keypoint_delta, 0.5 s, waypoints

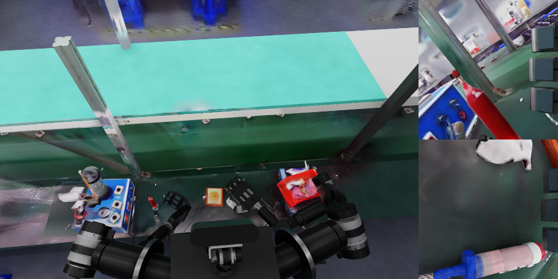R 131 1339 477, 7 99 7, 6 7 -100, 69, tips -112 -57 136, -127 -134 137, -103 -154 137, -77 -172 130. L -266 1291 427, -83 1 56, 56 0 83, 56, tips -111 61 134, -117 124 136, -93 143 134, -69 162 127. Camera 1380, -1 84 55, 100 1 0

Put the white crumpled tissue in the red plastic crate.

R470495499545503464458498506t500497498i508509499m508510499r507510499 L499500500498500498503500505t500501499i500500500m500500500r500500500
